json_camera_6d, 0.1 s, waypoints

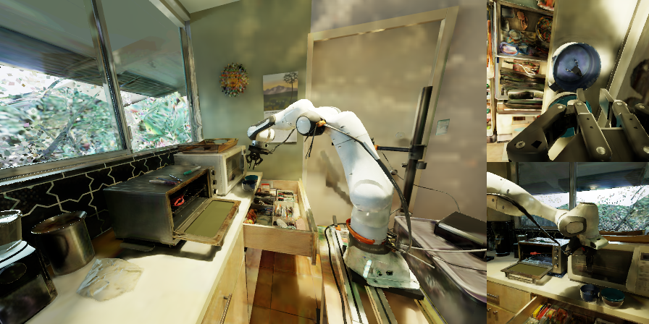R 63 42 1176, -22 93 29, -97 -24 2, 26. Camera 480, -5 -97 -23
{"arm": {"position": [0.063, 0.042, 1.176], "rotation": [-0.089, 0.273, -0.958, -0.970, -0.240, 0.022], "gripper": 0.026}}

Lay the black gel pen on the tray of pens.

{"arm": {"position": [0.049, 0.041, 1.116], "rotation": [-0.046, 0.315, -0.948, -0.977, -0.210, -0.023], "gripper": 0.026}}
